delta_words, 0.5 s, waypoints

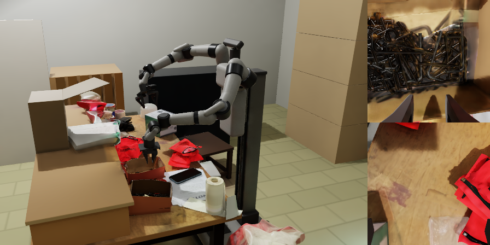R -208 615 1996, 32 86 -39, -77 0 -64, 89. L -174 782 1563, -1 100 9, 96 -1 27, 25. Camera 880, 0 34 94, 100 0 0

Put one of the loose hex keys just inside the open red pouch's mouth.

R right 0 tipaway 0 open 1 L right 3 down 58 away 41 tipnear 13 cw 8 tipleft 2 close 11
